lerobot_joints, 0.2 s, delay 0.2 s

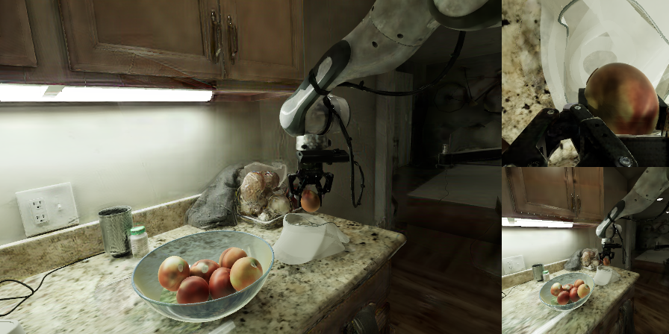R joints -15 33 -21 -94 17 127 11, 592 -361 117, 4 2 -100, 80 60 4, 58. Camera 319 400 380, 52 -84 -17, -85 -52 -7
{"j1.pos": -14.7, "j2.pos": 33.4, "j3.pos": -20.7, "j4.pos": -93.7, "j5.pos": 17.2, "j6.pos": 126.9, "j7.pos": 10.9, "grip.pos": 66}

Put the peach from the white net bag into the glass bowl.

{"j1.pos": -13.6, "j2.pos": 33.1, "j3.pos": -21.8, "j4.pos": -93.2, "j5.pos": 15.2, "j6.pos": 124.9, "j7.pos": 12.6, "grip.pos": 65}
